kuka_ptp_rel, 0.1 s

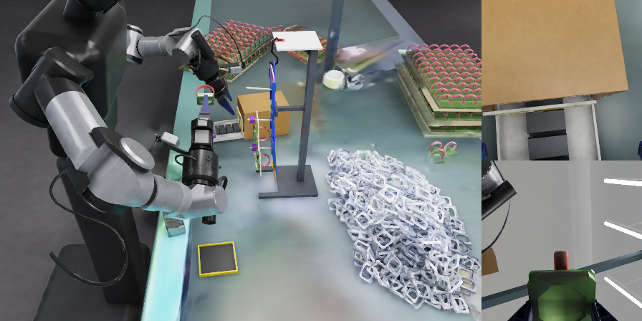R joints -58 -66 92 -93 145 78 30, 307 -59 373, -3 91 41, 6 -41 91, 40. L joints -3 47 -4 -127 31 80 54, 375 316 130, 53 2 -85, 9 -100 3, 102. Camera 384 -1032 962, 1 78 -63, 100 -2 -1

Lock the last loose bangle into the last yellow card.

R: GRIP(27.0)
L: PTP_REL {A1 -0.20, A2 -1.09, A3 0.04, A4 0.40, A5 -1.18, A6 0.88, A7 -0.12}
L: GRIP(103.0)
